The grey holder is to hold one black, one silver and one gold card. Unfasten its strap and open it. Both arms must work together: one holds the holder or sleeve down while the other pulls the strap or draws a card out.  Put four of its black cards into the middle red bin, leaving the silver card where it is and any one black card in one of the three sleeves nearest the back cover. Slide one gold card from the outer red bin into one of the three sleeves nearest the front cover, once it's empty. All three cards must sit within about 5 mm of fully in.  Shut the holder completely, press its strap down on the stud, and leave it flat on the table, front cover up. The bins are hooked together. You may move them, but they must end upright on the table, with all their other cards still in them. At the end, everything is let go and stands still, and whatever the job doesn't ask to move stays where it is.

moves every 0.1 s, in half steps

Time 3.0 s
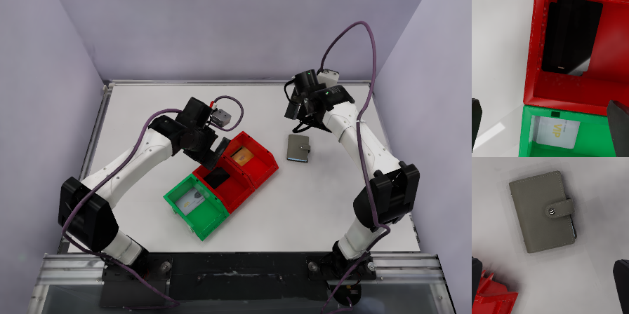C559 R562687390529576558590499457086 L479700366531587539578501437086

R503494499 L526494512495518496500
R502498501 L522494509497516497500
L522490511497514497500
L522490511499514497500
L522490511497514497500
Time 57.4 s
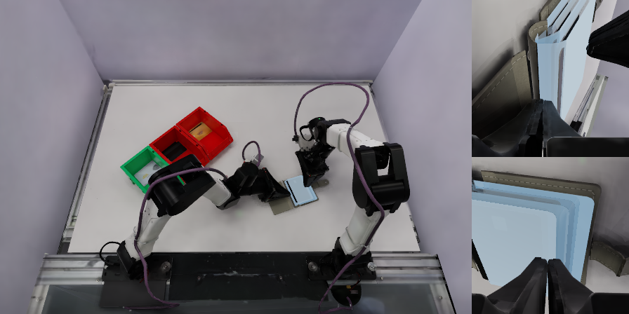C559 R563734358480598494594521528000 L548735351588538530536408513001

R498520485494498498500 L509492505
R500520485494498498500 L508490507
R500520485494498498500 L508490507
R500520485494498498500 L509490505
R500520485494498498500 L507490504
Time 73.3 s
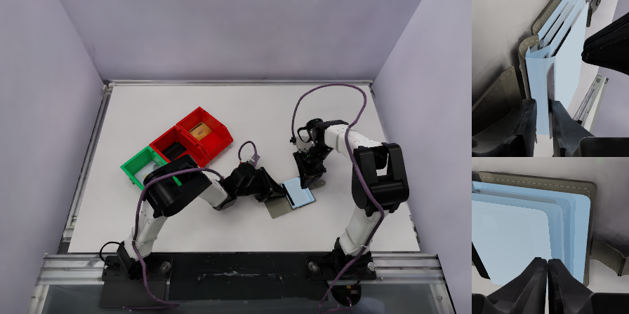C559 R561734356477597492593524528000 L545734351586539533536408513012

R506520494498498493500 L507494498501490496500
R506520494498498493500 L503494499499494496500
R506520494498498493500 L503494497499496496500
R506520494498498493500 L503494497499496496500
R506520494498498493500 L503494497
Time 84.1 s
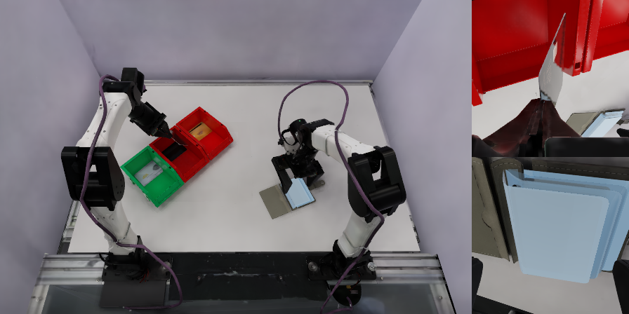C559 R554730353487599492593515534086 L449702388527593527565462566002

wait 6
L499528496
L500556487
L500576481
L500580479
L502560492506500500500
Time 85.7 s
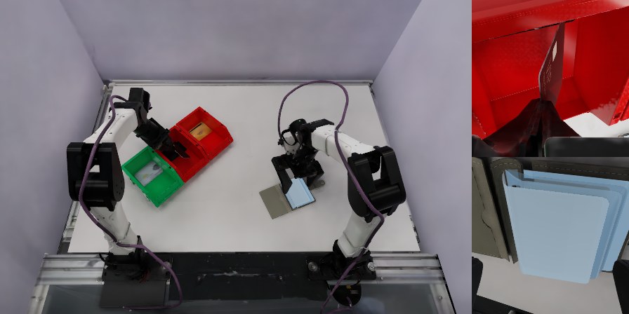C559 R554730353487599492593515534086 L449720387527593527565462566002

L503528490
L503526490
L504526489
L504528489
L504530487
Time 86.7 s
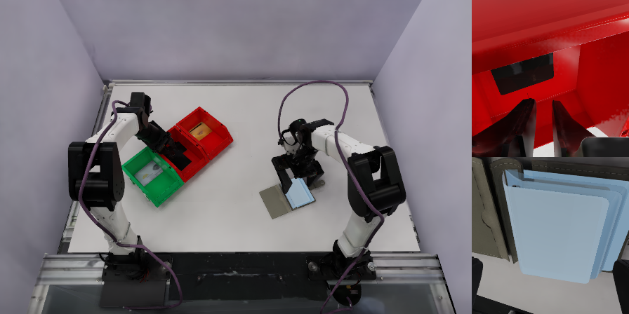C559 R554730353487599492593515534086 L449724387527592530565460565013

L503518482
L503518484
L502512488
L501504496
hold
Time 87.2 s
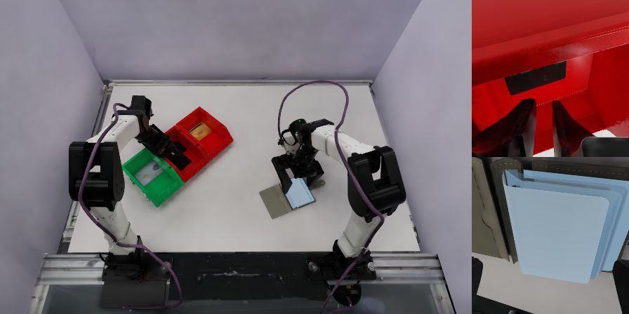C559 R554730353487599492593515534086 L449726385526593527565462566013

hold
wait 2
L500452500
L502406501
L520370489503500499495
L539344481508504496495
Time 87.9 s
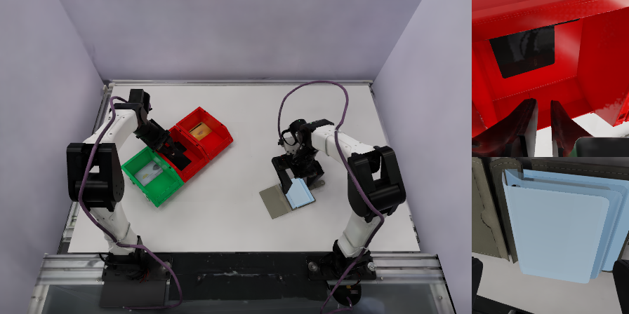C559 R554730353487599492593515534086 L449717386526592528565462566009

L562380454506506494495
L578422438502510492495
L582462433499508491495
L558488447496504492500
L558496449497504491500
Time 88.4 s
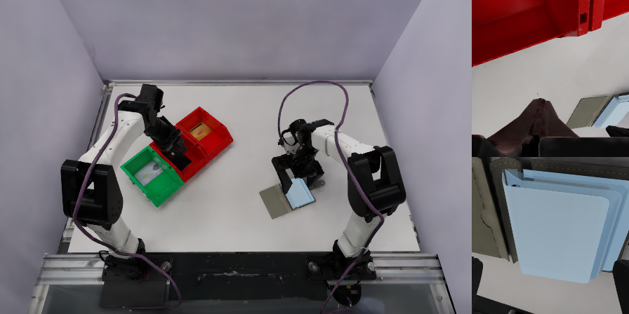C559 R554730353487599492593515534086 L462706376530591528568459560000

L562492456503504490500
L576488450506508487505
L566482464508506488500
L566480468510506488500
L568484469508504488500
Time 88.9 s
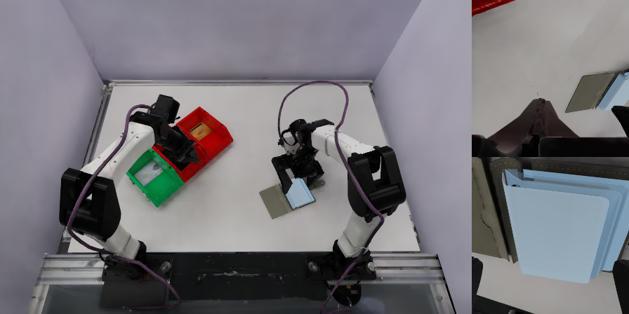C559 R554730353487599492593515534086 L473707368535590527570456556000

L580488458508506488500
L565486466507504490500
L562484469509504490500
L561484471510502488500
L573488462510504488500
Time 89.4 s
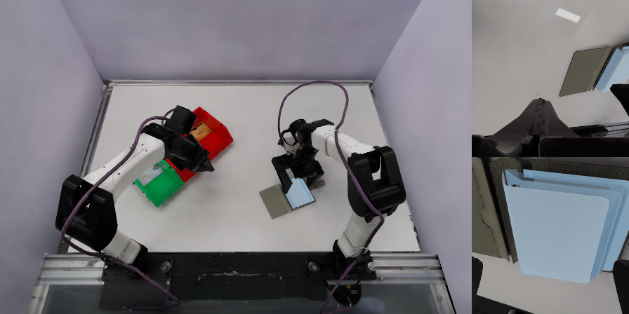C559 R554730353487599492593515534086 L486707359540587527571452551000

L562488469507504490500
L563486472507502490500
L565486474509502490500
L575488462510504488500
L562486469507504490500
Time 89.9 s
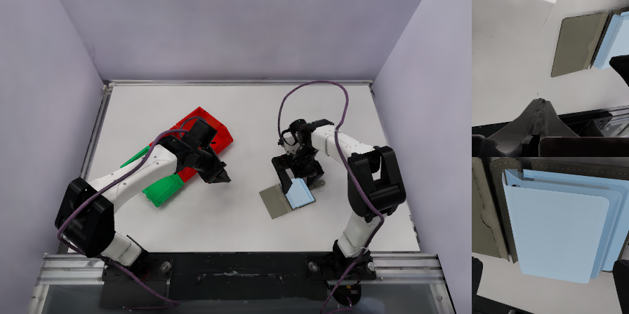C559 R554730353487599492593515534086 L499708350545585526573448545000

L563488473508502488500
L564490476510500488500
L577494467510504488500
L565494472507504490500
L565506485508504488500
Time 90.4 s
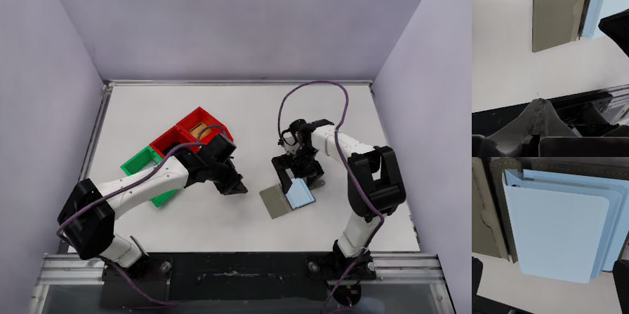C559 R554730353487599492593515534086 L511707342551582526572443539000

L568524496508502488500
L566532497507504490500
L571546499507508490500
L572548510508508488500
L555534517508504488500
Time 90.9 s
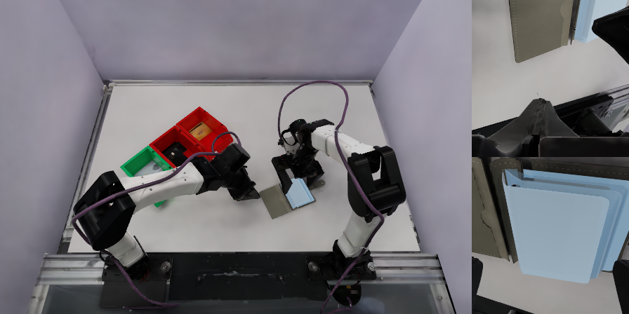C559 R554730353487599492593515534086 L521716341555580525572439535000

L554542521508506488500
L556544524509508486500
L550534520508508488500
L547542517507508490500
L543538511508510488500
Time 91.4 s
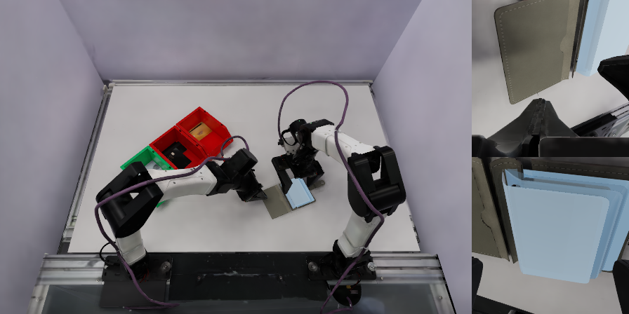C559 R554730353487599492593515534086 L527725344557578526571437533000

L537524507508510488500
L527530502507510492500
L520528498504508493500
L518528497504508493500
L514532496504508495500
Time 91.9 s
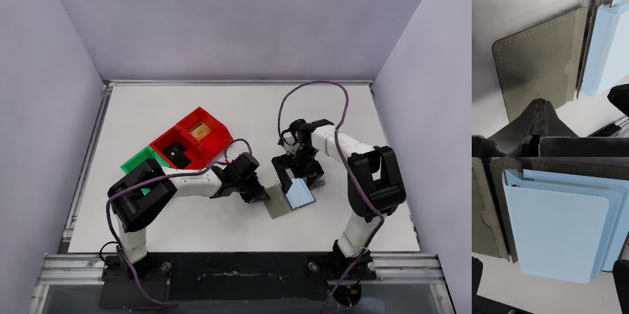C559 R554730353487599492593515534086 L530732346559576527569435531000

L513528493504508495500
L513522493504508495500
L513516493504506495500
L512514495504506495500
L510516495503506497500
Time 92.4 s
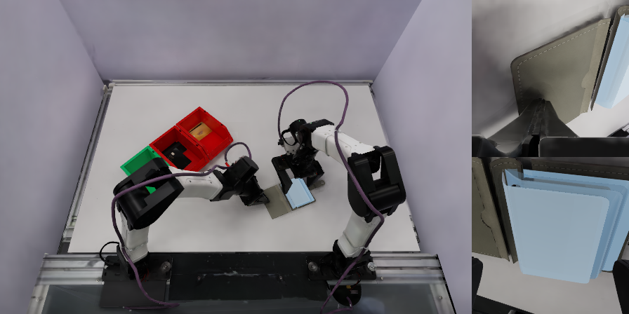C559 R554730353487599492593515534086 L530736345560575527569434530000

L510518495501506496500
L508518494501506496500
L506518494501506498500
L504516493500506500500
L502516492
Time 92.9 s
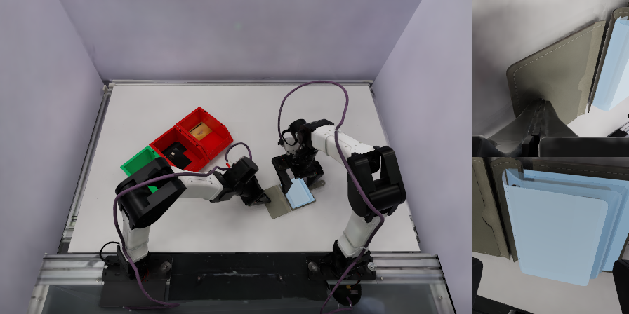C559 R554730353487599492593515534086 L531737346562573528567432529000

L500516492
L500516492
L500516492
L500516492
L499514491
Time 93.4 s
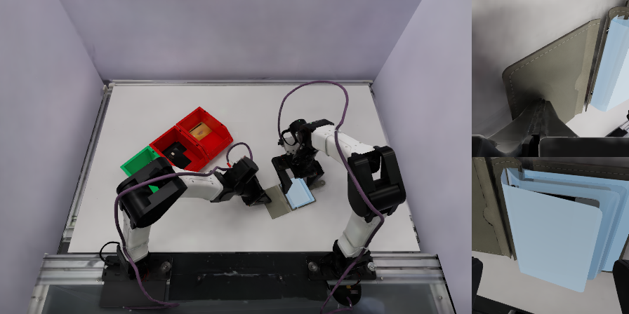C559 R554730353487599492593515534086 L531737346563573528567431528000

L496514492
L494514492
L494514492
L494514492
L494514492
L494514492
L494514492
R495502496 L494514492
R492504493 L494514492
R486506491 L494514492
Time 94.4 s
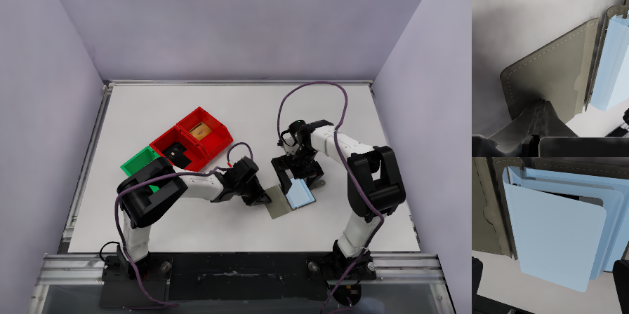C559 R553731352487599491593515534086 L531737346563572528567431527000

R484506491 L494514492
R487508496 L494514492
R492512500 L494514492
R494512505 L494514492
R496514507 L494514492
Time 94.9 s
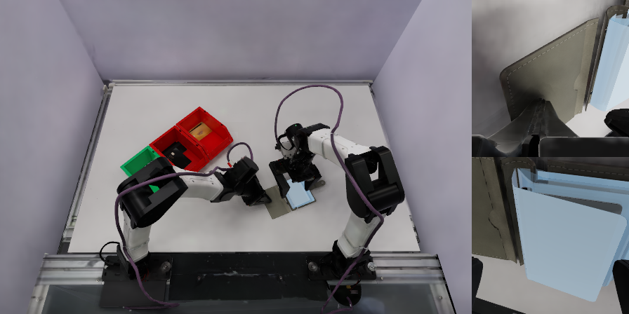C559 R552733351487599491592515535086 L532737346564572528567431527000

R496510507 L494514492
R496510505 L494514492
R496510505 L494514492
R496510505 L494514492
R497510503 L494514492
R496508505 L494514492
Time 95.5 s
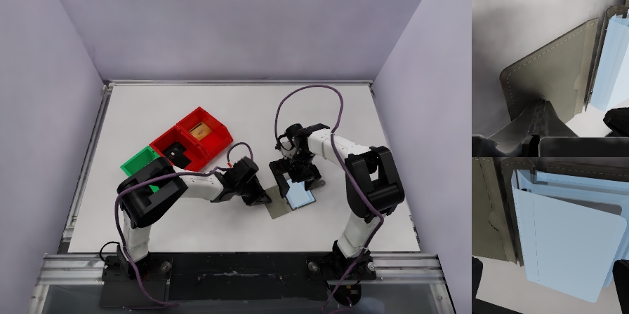C559 R552733351487599491593515535086 L532737346564572528567431527000

R497508503 L494514492
R497508503 L494514492
R497508503 L494512492
R497508503 L494512494
R497508503 L494514492
R497508503 L494514492
R497508503 L494514494
R497508503 L494514492
R497508503 L494514492
R497508503 L494514492
R493506502 L494514494
R490502499 L494514492
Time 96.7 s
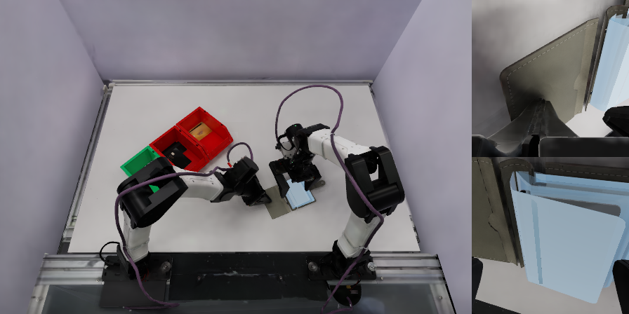C559 R552733351487599491593515533086 L532737346564572528567431527000

R486500498 L494514492
R482498497 L494512492
R482490497498498512500 L494512492
R482480497493498521500 L494514492
R484472497490498531500 L494514494
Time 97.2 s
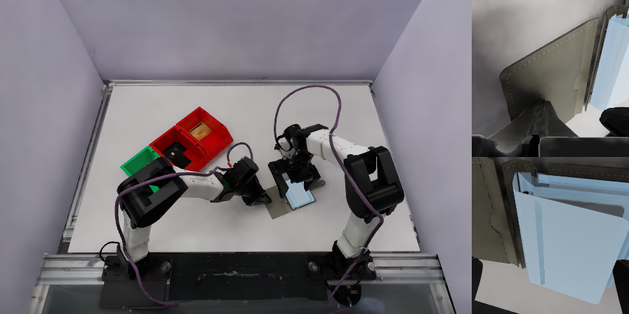C559 R552733350488599491593514534086 L532737346564572528567431527000

R480462496488498538500 L494514492
R478454497486498544500 L494512492
R476448497486496544500 L494514492
R476440497486494546500 L494514492
R478436497486494546500 L494514492
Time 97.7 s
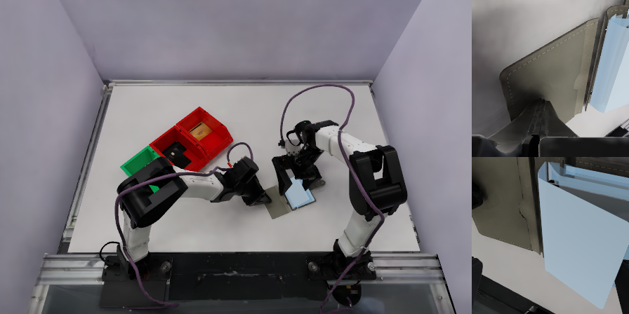C559 R550730350470594485589533530086 L532737346564572528567431527000

R473436492487494542500 L494514494
R466440487488494540500 L494514492
R465448485491494529500 L494512492
R468456488493496521500 L494512492
R473462492496496513500 L494514492
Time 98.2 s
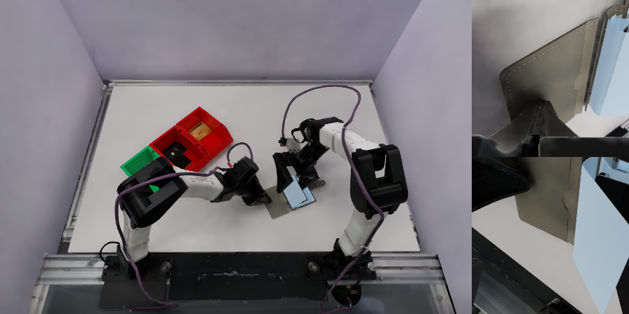C559 R546725349454586479582551528086 L532737346564572528567431527000

R476464495499498510500 L494514494
R475466494500498508500 L494512492
R478466495500498506500 L494514492
R484468499 L494514492
R489468501 L492514493
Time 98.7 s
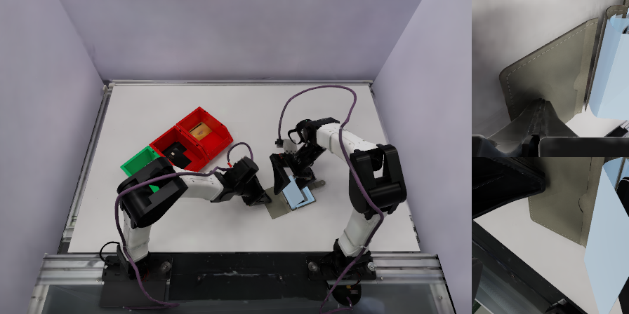C559 R543724347452585477580552528086 L532737346564572528567431527000

R492468504 L492514493
R492468504503500505500 L492514491
R492468504503500505500 L492514491
R493470502 L492514493
R496476501 L492514493
R499482497 L492514491
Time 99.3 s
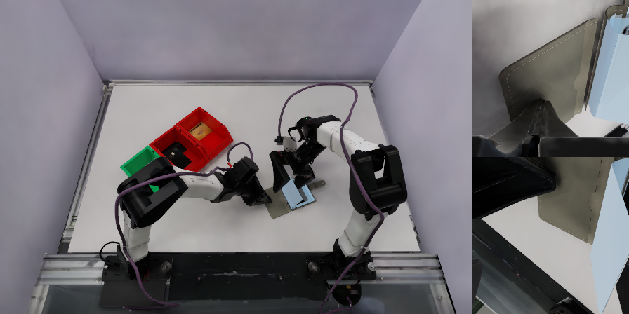C559 R542722348451584478579554528086 L532737346564572528567431527000

R499490497 L492514491
R500496500 L492514491
L492514493
L492514493
L492514493
L479488485499500502514
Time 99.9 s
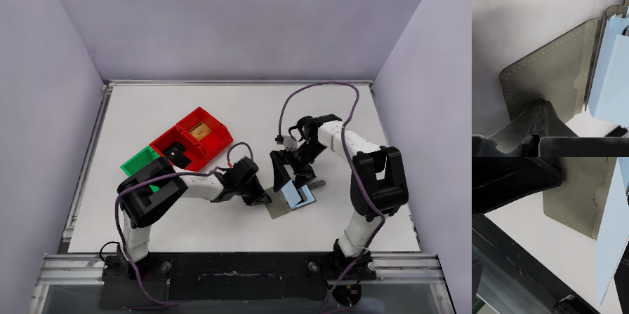C559 R542720348450584478579554528086 L532737346564572528567430527001

L465462477501500496512
L455444469502500494511
R485504495 L439442466505500483500
R470504489 L446434477513500464500
R457508484 L455424488524498444500
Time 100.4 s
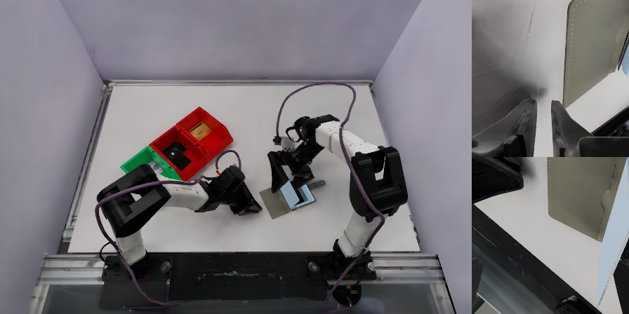C559 R539720347451584477579554530086 L520736336566571526565429527012

R455510484 L468412503530498432500
R457518484 L492410519527496441500
R460526481497506501500 L514412528522498455500
R495516494502506488500 L530412532519498466500
R531500510508506475500 L528418530516498469500
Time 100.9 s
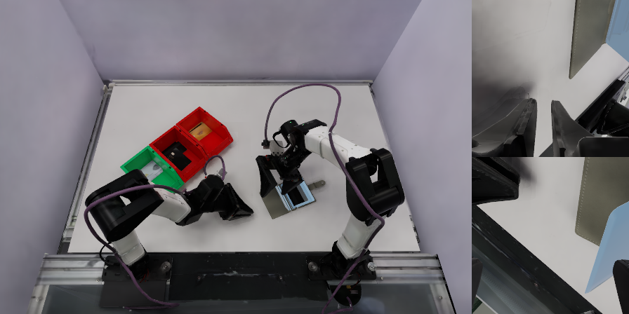C559 R532721344452585477579553531086 L515734334577557530552418522012

R568504525513506466460 L523426528514496475500
R590510534516504461460 L521430527513496477500
R585514531515502467460 L518438524510496480500
R591530530513500466460 L513456519507496485500
R587536529512498468460 L509476511502498492500
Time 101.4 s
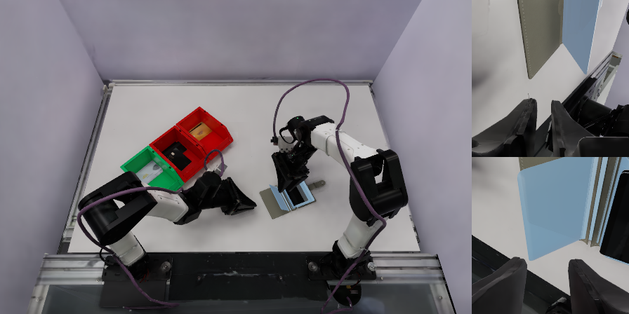C559 R543722349466593485587538531016 L517726337581547534544412518012

R585540529511496470473 L506492506
R569536521507496477500 L505496504
R562538517507496479500 L505496504
R557540513504496480500 L503498503
R555542513504496480500
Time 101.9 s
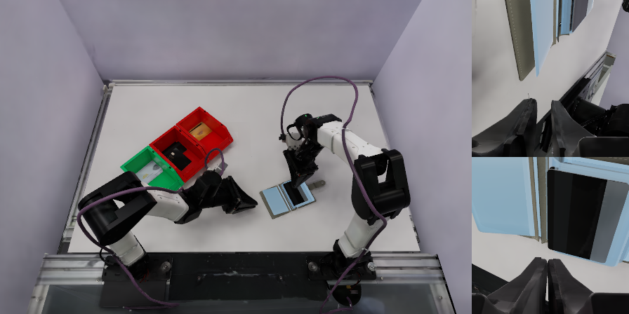C559 R551724353474596490590528533000 L518725338582546534543411518012

R553544510502496482500 L500504500
R547544504499496483500 L498504499
R544544501497496484500 L498504499
R542544500497498484500 L498506499
R542542500498498485500 L499506497
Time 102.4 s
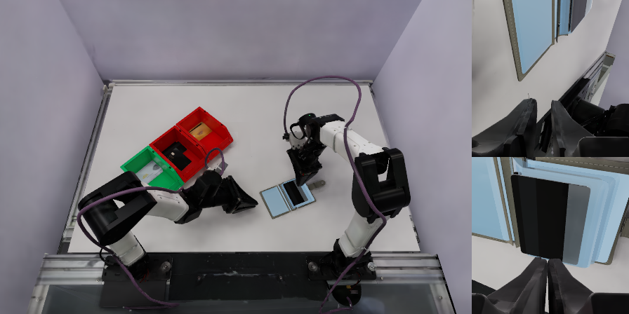C559 R556726355479597493591523534000 L518724338582546534542411518012

R542542500498498485500 L498506499
R537538497496498486500 L498506499
R532536497495498488500 L498504499
R527534494495498490500 L498504499
R525532493495498490500
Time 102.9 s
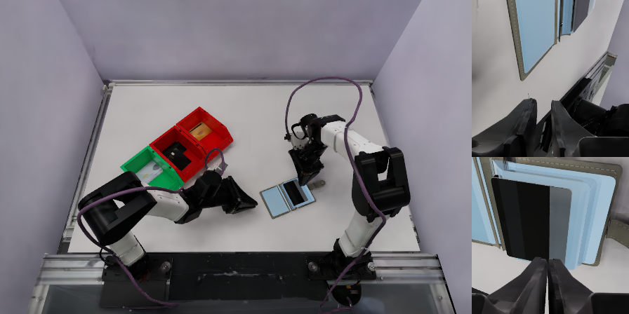C559 R558727356481598493592520534000 L518725338582547534543412518012

R523530493497498491500
R523530493497498491500
R521526494496498492500
R513518498
R506508500
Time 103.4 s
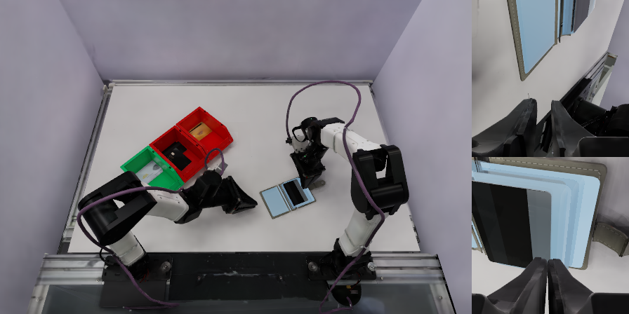C559 R561731355485598491592517535000 L518725338582547534543412518012

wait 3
R498496499
R498496499
R498496499
R498496499
R498496499
R498496499
hold
R502506501 L520502508496500513500
R506516502499504502500 L541502515490500526500
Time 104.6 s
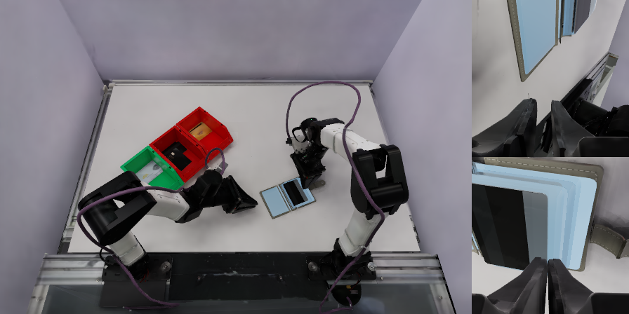C559 R561731355485599491592517535000 L519724339581548533544412519012

R506522502 L558502522486500538500
R506526502 L557516518481500547500
R501526504 L544540505476500556500
R499526504 L533554502473498561500
R497528503 L527554500474498563500
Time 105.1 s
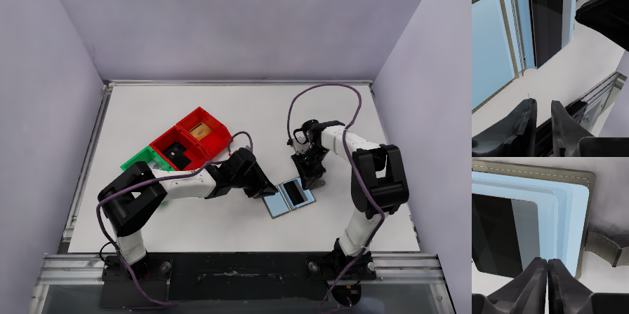C559 R562734355485599492592517534000 L535720347571565529560424524012

R496530501 L525548499474498563500
R496526501 L507542490480498550500
R496522499 L498548487485498541500
R497522497 L491554482487498536500
R497522497 L495546488489498528500
